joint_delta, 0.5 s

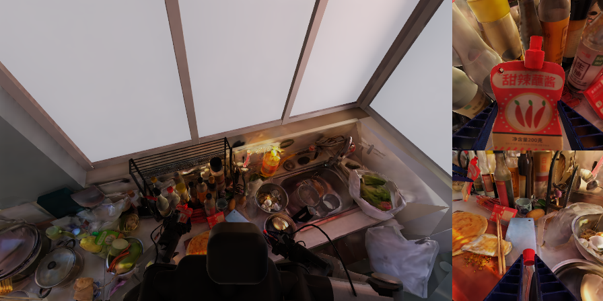R joints 25 -90 30 -127 -49 -26 -95, 264 -210 151, 65 68 -34, 72 -69 0, 17. L joints 20 52 -16 -142 -8 43 48, 358 238 147, 86 -15 -49, -24 -96 -12, 81. Camera -50 6 1248, 62 -1 -79, -1 -100 1

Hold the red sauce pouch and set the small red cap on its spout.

R500500500500500500500483 L602482525505411340503479
